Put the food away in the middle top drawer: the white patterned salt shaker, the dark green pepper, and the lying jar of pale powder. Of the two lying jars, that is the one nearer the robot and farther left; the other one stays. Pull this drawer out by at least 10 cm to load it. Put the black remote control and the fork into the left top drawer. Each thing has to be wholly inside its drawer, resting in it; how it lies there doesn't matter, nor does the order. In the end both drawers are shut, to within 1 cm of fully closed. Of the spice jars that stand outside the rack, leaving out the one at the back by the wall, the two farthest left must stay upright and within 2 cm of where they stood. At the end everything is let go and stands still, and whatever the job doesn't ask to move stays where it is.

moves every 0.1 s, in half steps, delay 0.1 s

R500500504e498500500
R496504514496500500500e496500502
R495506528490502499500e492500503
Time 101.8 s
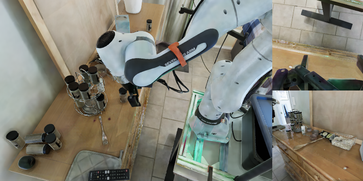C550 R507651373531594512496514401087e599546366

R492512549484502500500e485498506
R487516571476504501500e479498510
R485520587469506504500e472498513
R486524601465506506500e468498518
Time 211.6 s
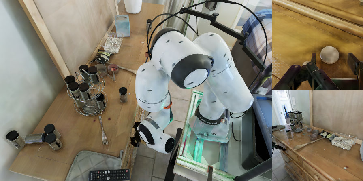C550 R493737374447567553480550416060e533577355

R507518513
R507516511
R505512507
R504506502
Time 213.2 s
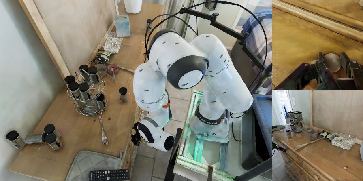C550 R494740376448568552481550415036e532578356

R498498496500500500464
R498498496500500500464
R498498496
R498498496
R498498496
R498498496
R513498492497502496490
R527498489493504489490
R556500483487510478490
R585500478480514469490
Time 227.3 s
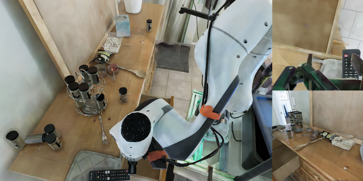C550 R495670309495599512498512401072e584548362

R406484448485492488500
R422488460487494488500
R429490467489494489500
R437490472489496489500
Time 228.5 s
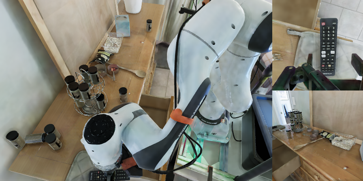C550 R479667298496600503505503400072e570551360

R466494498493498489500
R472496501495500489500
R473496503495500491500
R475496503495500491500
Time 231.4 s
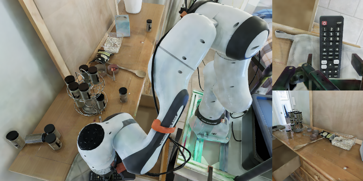C550 R478685299503600500506500400072e558556358

R482536502501498506500
R482526500501498506500
R482518500501500506500
R482514498501500506500
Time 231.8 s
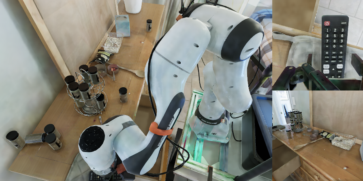C550 R478687299503600500506500400072e556557358

R482514498501500506460
R482514498501500506460
R484512498501500506460
R490510499500500504460
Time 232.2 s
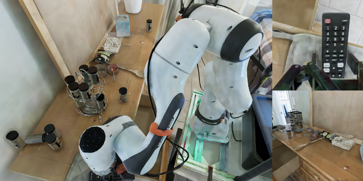C550 R476689299501600501506501400046e556558357

R494506499500500502460
R496502500500500500460
R498502500500500500460
R498500500500500500460
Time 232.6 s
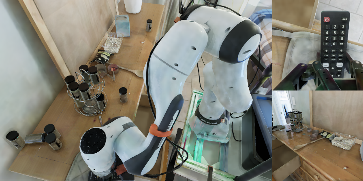C550 R476689299500600501506501400044e555558357

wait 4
R498490500
R498480500
R500460500
R502440500
R506422503
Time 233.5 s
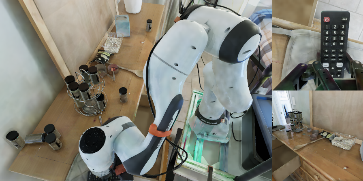C550 R474687298499600500506500400044e556557357

R511406505
R518394504
R522390503
R524414501499498494490
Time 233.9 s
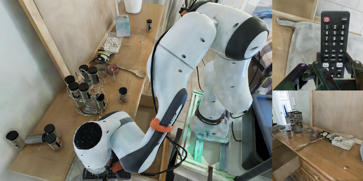C550 R472676299497600502505502400044e560555358

R526442499499496494490
R526468499497496492490
R526482499497496492490
R526486499497496492490
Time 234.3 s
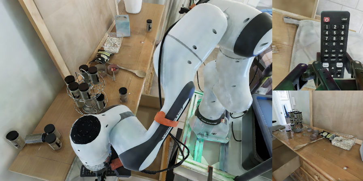C550 R473671299497600502505502400044e563554359

R524486499497498492490
R520484500497498494490
R512484501
R505488505
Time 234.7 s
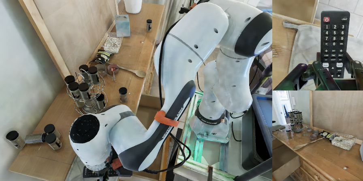C550 R475669298501600501506501400044e564553359

R503494504
hold
R502504502
R502506500
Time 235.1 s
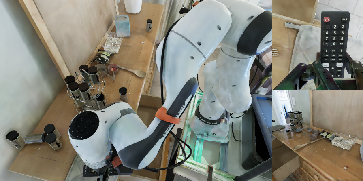C550 R475668299501600500506500400044e565553360

R502504500
hold
hold
hold
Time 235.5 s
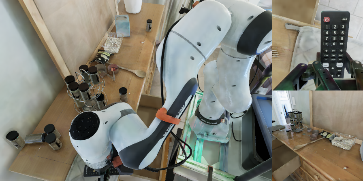C550 R476669299501600501507501400044e565553359

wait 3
R500502500502496502490e502500498
R511506509504486502490e510496497
R526510519510472503490e525492497
R544514534516454504490e539486497
R559514547520440504490e554482501
R571514561524426505490e568478508
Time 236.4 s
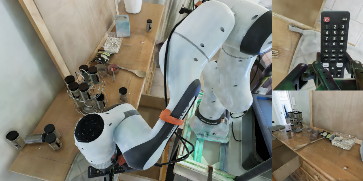C550 R481671302502600505524505403044e568552359

R580512570524416503490e576476517
R586512575522410501490e581476530
R590512575518406498490e580476540
R590514571515408496490e574480551
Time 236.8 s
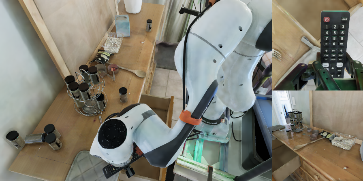C550 R496675312500599517566512426044e578549362

R589514563511410493490e565484558
R587516551507416493490e555488563
R576516539505426493490e543492562
R561514530503438494490e532494554
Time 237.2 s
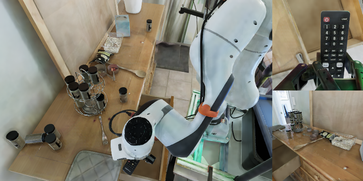C550 R508678319499598520588510454044e585547368

R538508521502456496490e519496541
R515500510500472500490e511498527
R498496504500482504490
R488494501499488506490
